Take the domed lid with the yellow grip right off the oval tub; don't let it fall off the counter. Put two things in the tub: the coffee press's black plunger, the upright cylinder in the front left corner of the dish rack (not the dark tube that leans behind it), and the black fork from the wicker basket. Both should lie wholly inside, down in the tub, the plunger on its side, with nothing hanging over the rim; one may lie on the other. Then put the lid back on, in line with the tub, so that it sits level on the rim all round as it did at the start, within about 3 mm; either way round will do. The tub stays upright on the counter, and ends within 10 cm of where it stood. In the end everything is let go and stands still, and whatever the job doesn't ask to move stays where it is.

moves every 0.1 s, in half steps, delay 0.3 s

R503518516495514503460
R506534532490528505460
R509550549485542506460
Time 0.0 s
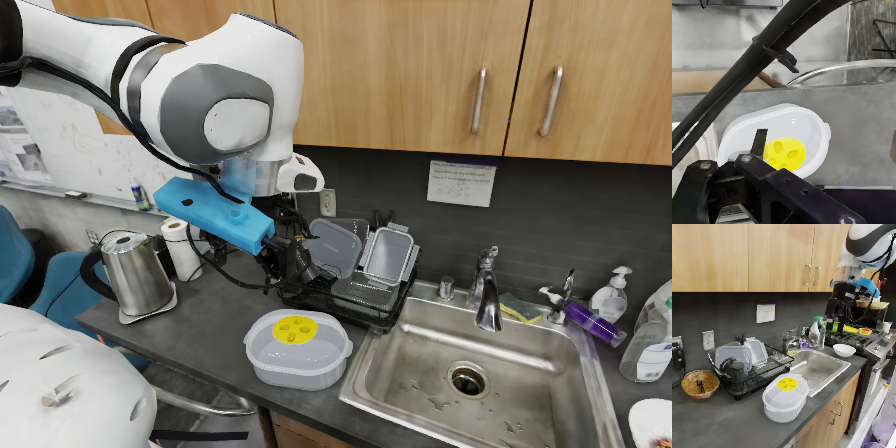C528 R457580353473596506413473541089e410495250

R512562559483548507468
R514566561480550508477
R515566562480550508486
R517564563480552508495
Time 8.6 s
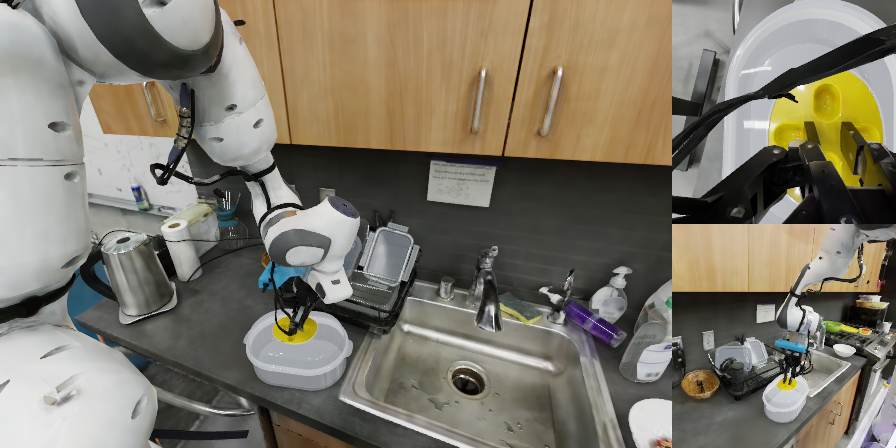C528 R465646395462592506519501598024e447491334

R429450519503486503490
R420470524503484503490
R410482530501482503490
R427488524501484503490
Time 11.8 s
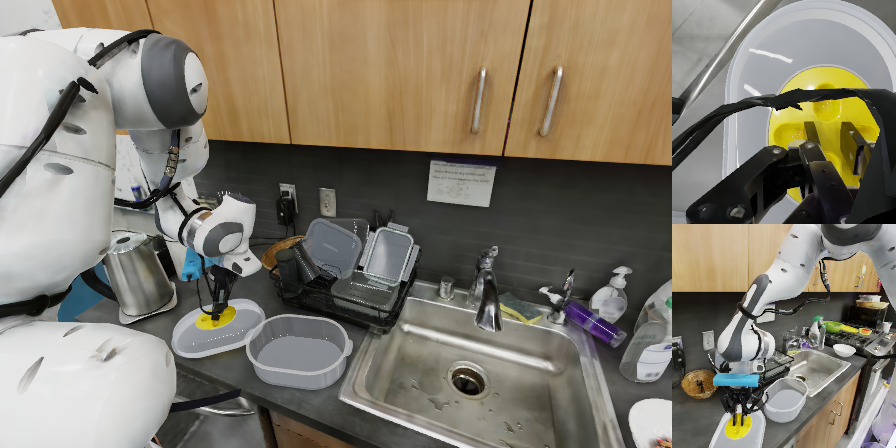C528 R406659420465593486472503596024e431506356

R496508518506498506490
R497504516506498506490
R495504515506498506490
R495504515504498506490
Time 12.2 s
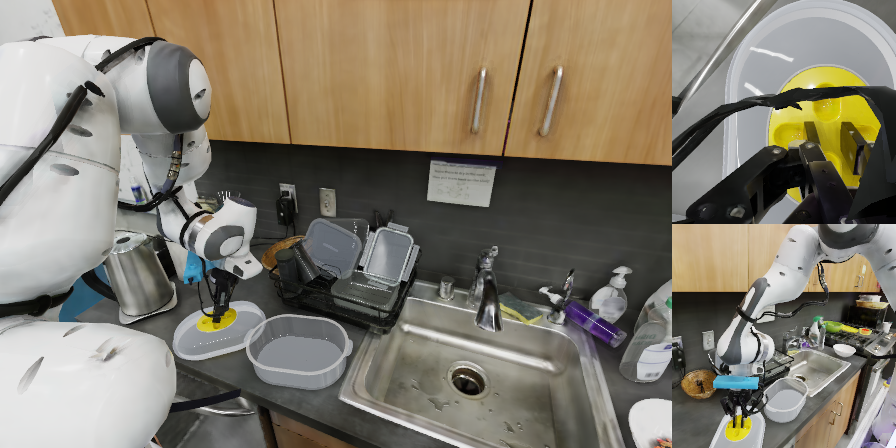C528 R406661420465593486471503596024e431507358

R496504513504500506490
R498504512505500504490
R499502508
R501500504
hold
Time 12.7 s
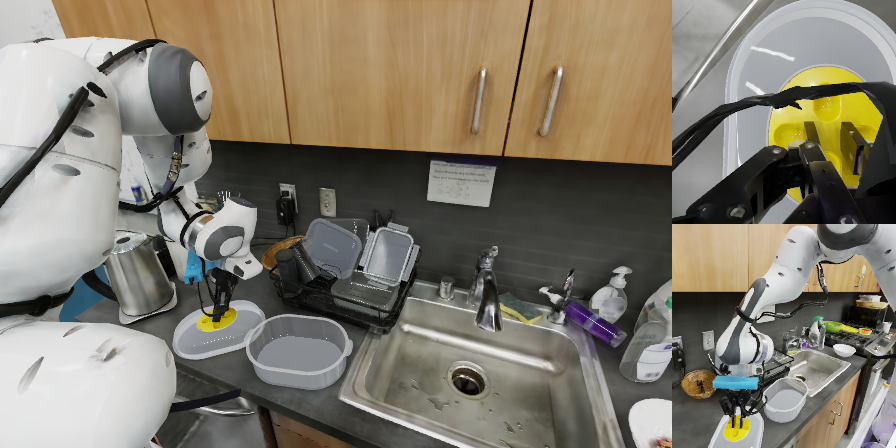C528 R405661421464592487471502596024e431508358

hold
hold
hold
hold
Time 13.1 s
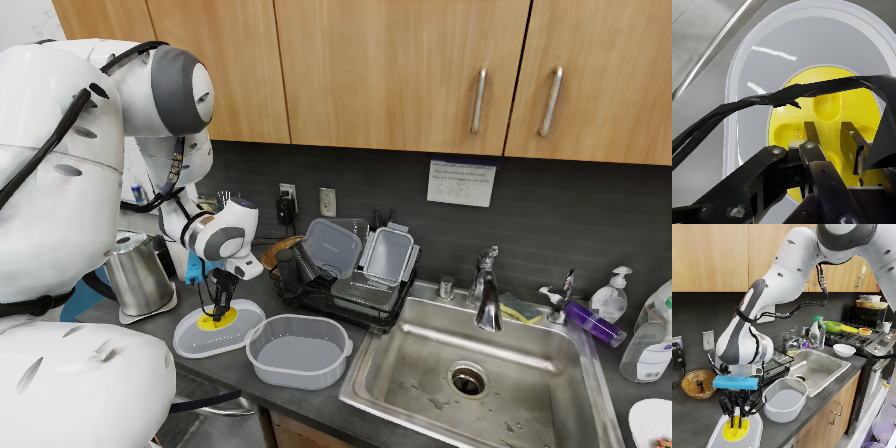C528 R405661422463592488471500596024e431508358

R500500500500498500517
R500500500500500500517
R500500500500500500517
R500500500500500500510
hold
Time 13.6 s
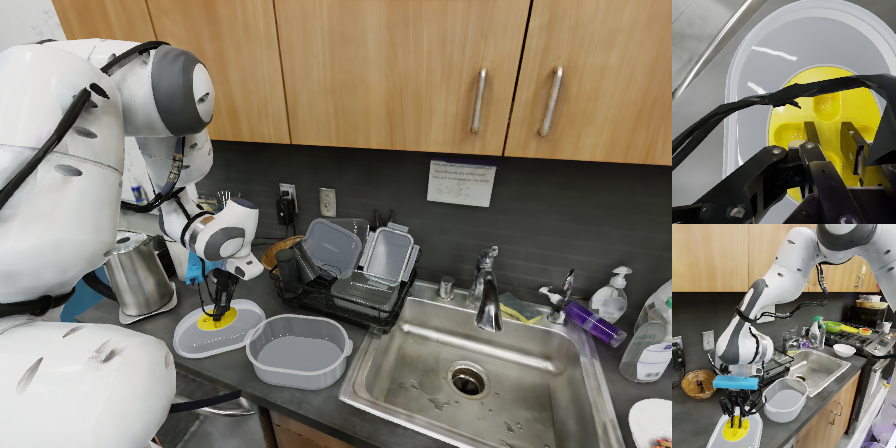C528 R405661422463592489470500596027e431508358

hold
hold
hold
hold
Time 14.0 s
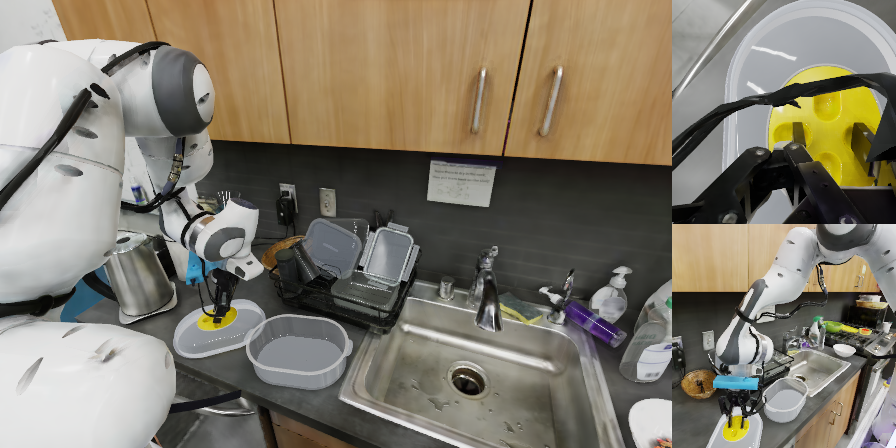C528 R405661422463592489470500595041e431508358

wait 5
R503460505
R505422510501498496500
R516420535504490489500
R527430553505484478500
R535450560504482474500
R537472567504480470500
R538488571502478467500
